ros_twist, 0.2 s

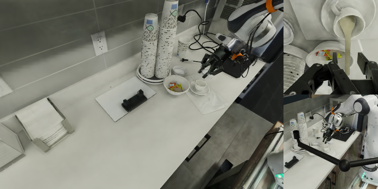R 521 -44 123, 21 47 -86, -93 38 -1, 41. Camera 269 607 620, 50 -43 -75, -63 -78 3

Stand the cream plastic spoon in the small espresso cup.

twist: {linear: {x: -0.008, y: -0.024, z: 0.089}, angular: {x: 0.00, y: 0.03, z: 0.01}}
gripper: {position: 0.040}
